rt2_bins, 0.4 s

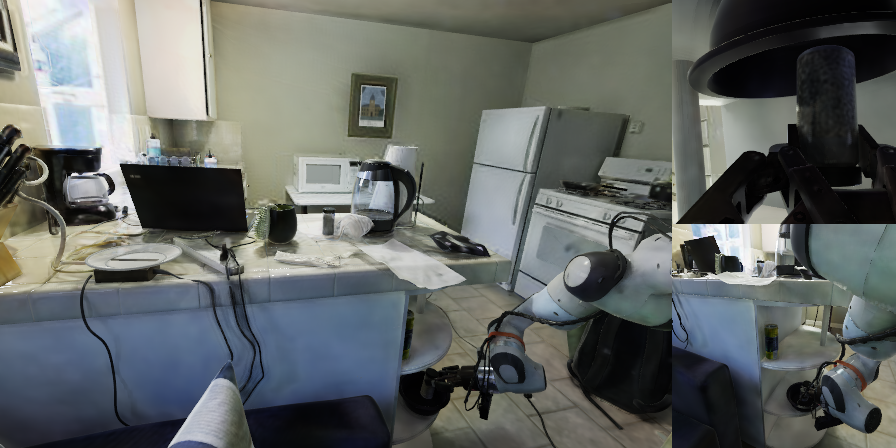R 655 -111 -473, 77 47 -43, -46 88 13, 43. Camera 44 669 337, 82 -50 -28, -51 -86 5

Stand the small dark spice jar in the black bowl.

0 129 129 117 112 141 120 246
